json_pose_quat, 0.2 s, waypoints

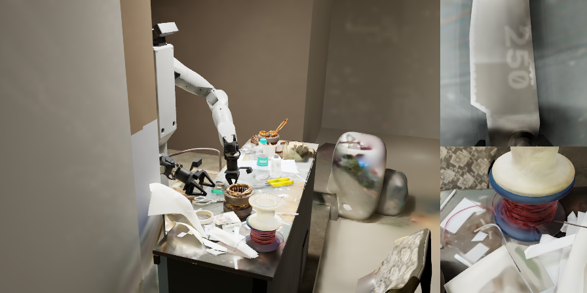R 444 -253 184, 93 -2 -37, -2 -100 -2, 89. L 432 129 22, 10 -12 -99, 11 -99 13, 28. Camera 1002 -1657 928, -32 88 -34, 94 34 0
{"right": {"position": [0.444, -0.253, 0.184], "rotation": [0.000, -0.826, 0.014, -0.563], "gripper": 0.089}, "left": {"position": [0.432, 0.129, 0.022], "rotation": [0.064, 0.995, 0.058, 0.048], "gripper": 0.028}}

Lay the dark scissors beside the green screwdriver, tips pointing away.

{"left": {"position": [0.427, 0.125, 0.018], "rotation": [0.064, 0.995, 0.058, 0.047], "gripper": 0.045}}
